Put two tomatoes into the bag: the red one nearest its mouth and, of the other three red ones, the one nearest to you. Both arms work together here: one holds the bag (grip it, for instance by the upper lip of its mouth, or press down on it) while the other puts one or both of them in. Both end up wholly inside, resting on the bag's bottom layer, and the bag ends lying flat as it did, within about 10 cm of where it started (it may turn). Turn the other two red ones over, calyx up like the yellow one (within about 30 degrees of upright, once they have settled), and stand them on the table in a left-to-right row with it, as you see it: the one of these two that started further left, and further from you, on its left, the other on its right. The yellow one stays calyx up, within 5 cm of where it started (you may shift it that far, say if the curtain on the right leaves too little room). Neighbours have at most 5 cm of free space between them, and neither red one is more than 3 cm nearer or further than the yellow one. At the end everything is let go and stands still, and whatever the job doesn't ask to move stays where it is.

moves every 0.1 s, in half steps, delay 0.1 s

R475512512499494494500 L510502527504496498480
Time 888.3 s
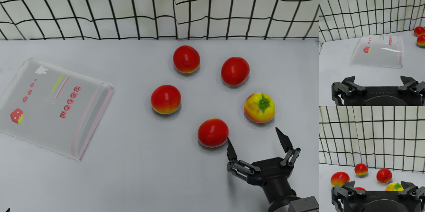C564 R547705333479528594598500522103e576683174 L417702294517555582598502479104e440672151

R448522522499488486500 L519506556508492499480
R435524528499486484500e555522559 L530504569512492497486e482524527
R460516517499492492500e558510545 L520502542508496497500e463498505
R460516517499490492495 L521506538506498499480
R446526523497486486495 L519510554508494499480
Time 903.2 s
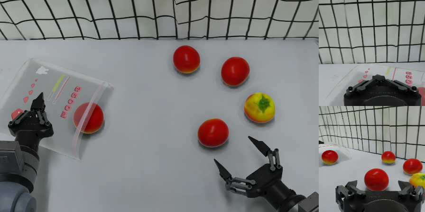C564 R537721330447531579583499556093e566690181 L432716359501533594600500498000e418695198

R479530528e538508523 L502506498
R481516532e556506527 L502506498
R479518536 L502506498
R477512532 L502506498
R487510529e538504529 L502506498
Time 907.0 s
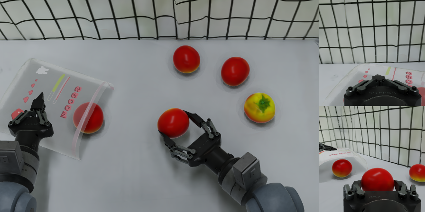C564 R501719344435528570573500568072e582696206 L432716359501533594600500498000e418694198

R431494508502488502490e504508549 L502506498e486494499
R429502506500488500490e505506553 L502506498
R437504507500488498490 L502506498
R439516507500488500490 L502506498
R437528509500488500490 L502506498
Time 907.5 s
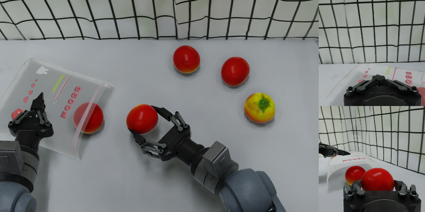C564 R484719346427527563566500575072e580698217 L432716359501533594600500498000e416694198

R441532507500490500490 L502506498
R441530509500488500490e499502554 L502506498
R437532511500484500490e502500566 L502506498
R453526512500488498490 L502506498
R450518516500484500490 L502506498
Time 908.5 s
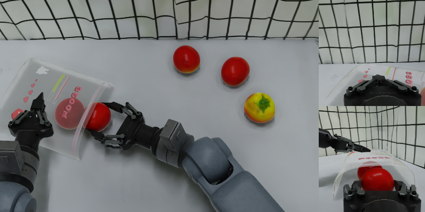C564 R457727351413526543544500590072e575698243 L432716359501533594600500498000e415693199

R458500522 L502506498
R477506508500498500514e494492528 L502506498
R494502505500498500512e506492519 L502506498
R504504504500500498509 L502506498
R502502502 L502506498
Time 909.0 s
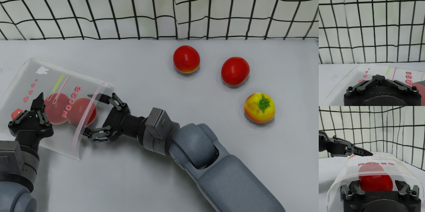C564 R450727354412525539541500591082e572697252 L432716359501533594600500498000e415693199

L502506498
L502506498
L502506498
R523494492 L502506498
R546488482 L502506498
R548486480500500500475 L502506498
R534486481500500500476e543492488 L502506498
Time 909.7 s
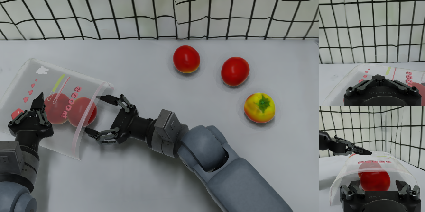C564 R457726351412526540541500591075e576696249 L432716359501533594600500498000e415693199

R521488486500498500462e534492497 L502506498
R515494489500498500474 L502506498
R494498499500500500485 L502506498
R477506508 L502506498
R465508513 L502506498
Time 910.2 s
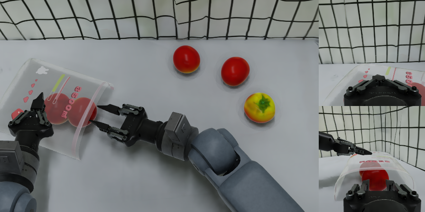C564 R459725350412526540541500591038e580695249 L432716359501533594600500498000e414693199

R462508517 L502506498e488494499
R462510519e479494534 L502506498e488494501
R462510519e481492536 L502506498
R492504503498502502500 L502506498
R521494490494506503500 L502506498
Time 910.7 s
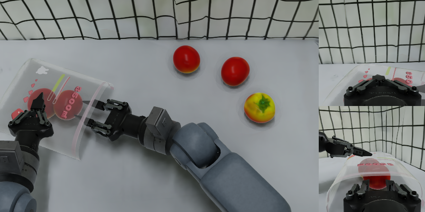C564 R450726354412526540542501591038e576695253 L432716359501533594600500498000e413692199

R548488480490512505500 L502492498500500500514
R552480478489514507500 L502480498500502500513
R540484479494510505500 L502476498500502500511
R533470495497512508540e529498470 L502462500502508500522
R538456507499518514540e523500466 L504446502504516498520
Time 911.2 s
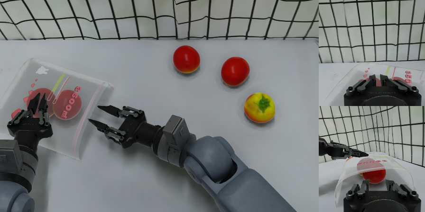C564 R462723350416525548551510585049e581696244 L432715358505536593600500495018e410691199

R522470504501510510540 L497442506506514501534
R504490496502502502526 L497456506506510501524e459478508
R500496500500500500514 L501464506504510500515e463478509
R500498500500500500505 L503464508504508500500
R502500500 L503462508506508501500
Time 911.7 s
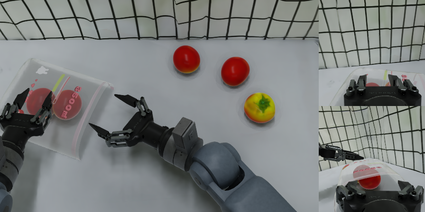C564 R464719351417521552555512583093e583696241 L432710358514537592599500486051e402686199

L501462506506508501500
L499464508506506501500
L501470508506502499500e483488507
L501476506e488492505
L505480506
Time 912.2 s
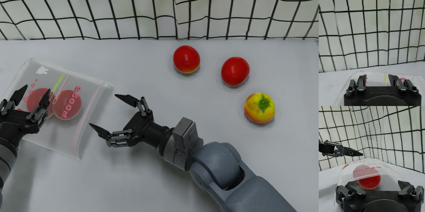C564 R464719351417521552555512583093e584696241 L432707358518536592598499482052e398684200

L505478506
L503478506
L502482504
L500490502
L500494502
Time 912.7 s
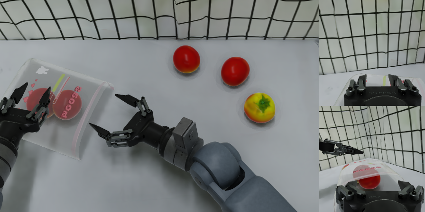C564 R464719351417521552555512583093e584696241 L432705359518534592598499481052e398683201

L500496500
hold
hold
hold
R502494496498502504500e499502490
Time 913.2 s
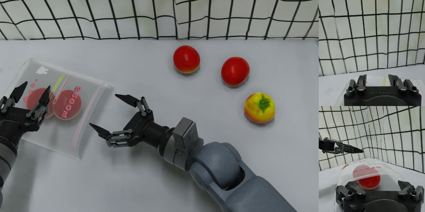C564 R464719351417521552555512583093e583697238 L432705359518534592598499481052e398683201

R513480487489508515500e493508463
R532462477479516528500e486514427
R557448471473522538500e481514394
R589442468468528543500e477508368
R622440462468532547500e475494349
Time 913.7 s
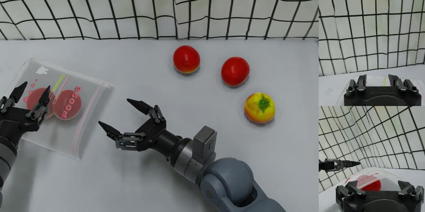C564 R477709346422510562559543568093e580697219 L432705359518534592598499481052e398683201

R650442457470536546500e474478339
R667448450472538540500e474462339
R668452440477536532500e475448349
R658458437482530523500e476438365
R632462441486524517500e477440392
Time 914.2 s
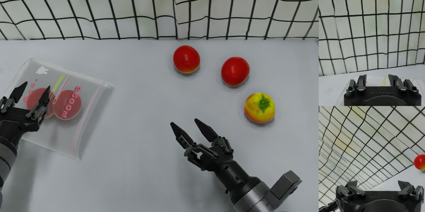C564 R518696332442504582555576535093e575689184 L432705359518534592598499481052e398683201

R597468452491520511500e483448420
R555480467494512505500e488466451
R519492486e496486482
R504498498
hold
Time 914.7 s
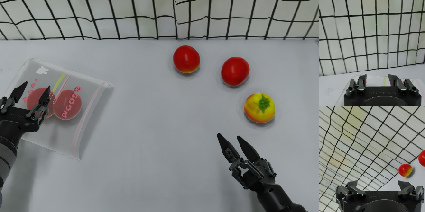C564 R531691326450505587554580527093e572681170 L432705359518534592598499481052e398684201

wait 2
L529502509500504502506
L559506515500508502506
L575508517498512500505
L571510518498510500508
L571508520500510500507
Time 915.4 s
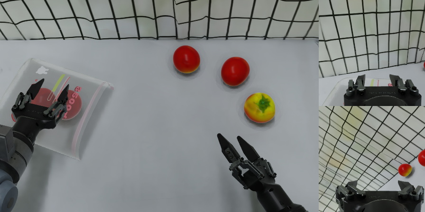C564 R532692326450505587554580526093e572681170 L443706361523535591597500476059e400686206

L571510516498510500500
L569510518498510500507
L571508518500510500506e506508543
L571510518500510500505e506506543
L569510518498510500508
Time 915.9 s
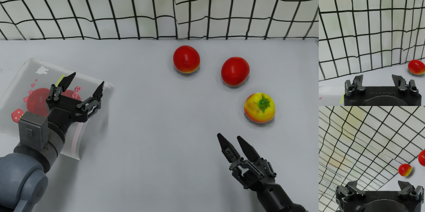C564 R532692326450505587554580526093e572681170 L463708366532535588594500466069e404690216

L571510518498510500507
L571508518500510502500
L569510518500510502507
L571510518498510500506
L569510518498510500505
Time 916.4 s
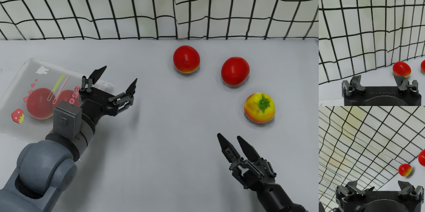C564 R532692326450505587554580526093e572681170 L481710370539536585591500458080e409692226

L571510518500510502508e516502548
L571512518498510502507e516500548
L571510516498512500500
L569516518498512500506
L560524521500510502506
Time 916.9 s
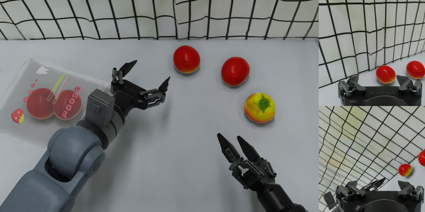C564 R532692326450505587554580526093e572681170 L498711374547536581587500450088e415693236

L555524519500510502500
L529516511
L511522509
L509530511500504500500
L511534509498506500500e496492520
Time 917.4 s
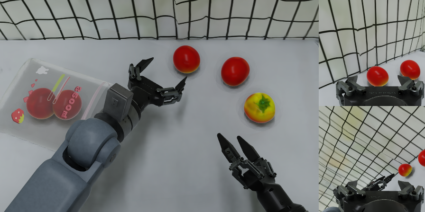C564 R532692326450505587554580526093e572681170 L507716377551536578584500445093e419693242

L505526510e494490520
L505522508500504502500
L506520505
L501516506
L504514504500502502500
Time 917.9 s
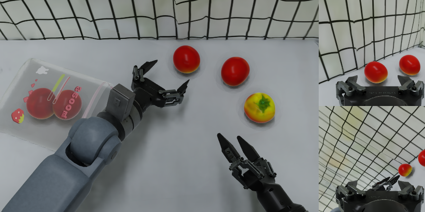C564 R532692326450505587554580526093e572681170 L508722379553537576582500443093e418692245

L508512505
L506512505500502500500
L506510503
L502506502
L504502502
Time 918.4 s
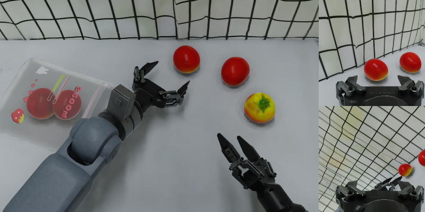C564 R532692326450505587554580526093e572681170 L509724380554537576581500442093e419692246

L504500500
L504500500
L504500500
L504500500
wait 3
L514512521
L526524542498500500500
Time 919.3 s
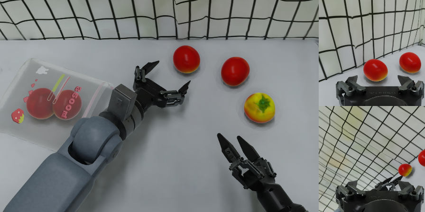C564 R532692326450505587554580526093e572681170 L511725381554537575581500441093e421692248

L530526547
L524528546
L521524538
L517522532
L506514519
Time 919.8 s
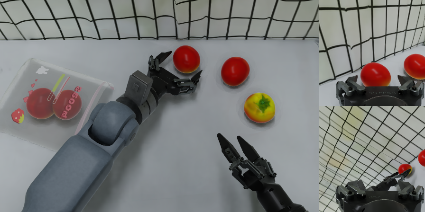C564 R532692326450505587554580526093e572681170 L518730391555537575581499441093e429691257

L499508506498500502460e495492512
L496502502500500500460e489494507
L496498502502500500469
L498502500500500500482
L498500500500498500483
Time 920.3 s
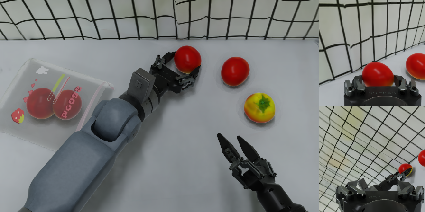C564 R532692326450505587554580526093e572681170 L519731392555537575581500441070e430690259

L498500500500498500483
L502470498
L502440500
L502446504
L502472504
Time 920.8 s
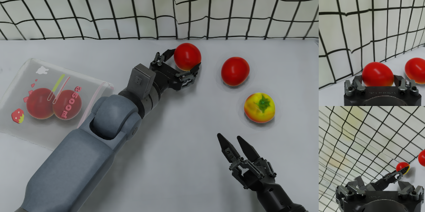C564 R532692326450505587554580526093e572681170 L519724392554537575581500442070e427689259

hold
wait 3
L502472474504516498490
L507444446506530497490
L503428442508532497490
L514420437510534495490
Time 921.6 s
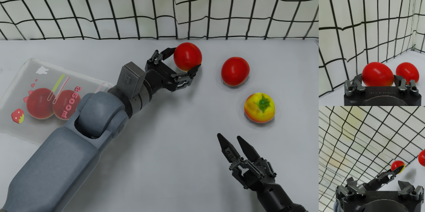C564 R532692326450505587554580526093e572681170 L519716383567535566570500429070e419686258

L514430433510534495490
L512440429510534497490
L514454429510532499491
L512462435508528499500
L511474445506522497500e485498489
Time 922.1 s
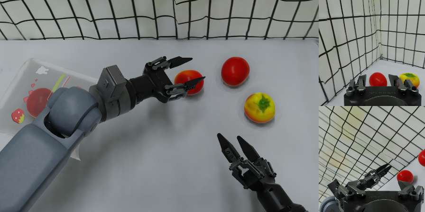C564 R532692326450505587554580526093e572681170 L522702365585528546546504411053e408682256

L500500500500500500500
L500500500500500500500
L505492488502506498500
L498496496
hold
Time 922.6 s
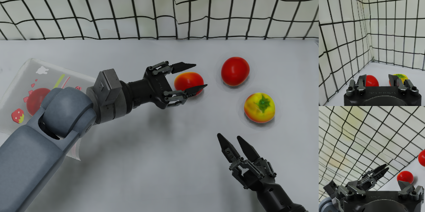C564 R532692326450505587554580526093e572681170 L522700362587526543543505410053e407681256

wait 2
L487516507488502503508
L475534514473504506508
L464540523469504507514
L466542523469506505510
L466544523469504505514
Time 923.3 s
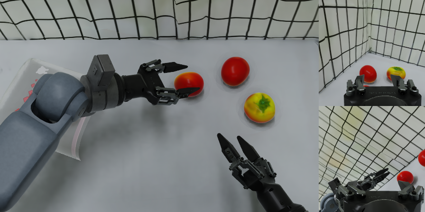C564 R532692326450505587554580526093e572681170 L518706364587536533539490408064e407678260

L464546525467504507510
L477528516482502504507
L478522518486500505511
L479528508480504504509
L479524516482502504506
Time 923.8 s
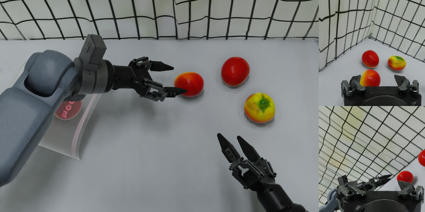C564 R532692326450505587554580526093e572681170 L511715368587546519536470411083e410673270

L485518513490500503500
L489516507492500501509
L490516505490502501509
L489514507490502503506e504476524
L489512509492500503500e500476522
